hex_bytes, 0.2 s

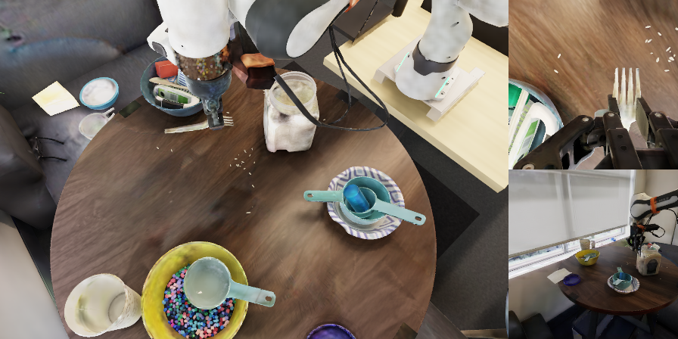R -86 540 395, -3 100 3, 21 4 -98, 20. Camera 626, -1 89 46, 100 1 0

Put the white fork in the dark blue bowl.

7766C17B87FE802919FFD
